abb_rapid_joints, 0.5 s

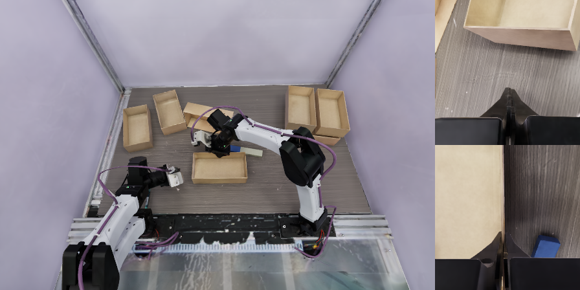R joints 44 118 91 -44 -18 -42, 291 30 50, -2 44 -90, 100 0 -2, 3. L joints -1 47 10 -7 46 70, 220 200 57, 49 -73 -47, -83 -23 -51, 0. Camera -113 16 856, 49 2 -87, 0 -100 -3
T_ROB_R: MoveAbsJ [44.5,118.1,90.6,-44.0,-18.2,-41.8], vmax, fine, tool0;
T_ROB_R: g_MoveTo 2.5;
T_ROB_L: MoveAbsJ [-0.9,46.8,10.3,-6.6,46.3,69.6], vmax, fine, tool0;
T_ROB_L: g_MoveTo 0.0;

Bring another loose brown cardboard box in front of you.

T_ROB_R: MoveAbsJ [44.8,117.4,90.4,-43.9,-18.4,-41.7], vmax, fine, tool0;
T_ROB_R: g_MoveTo 0.0;
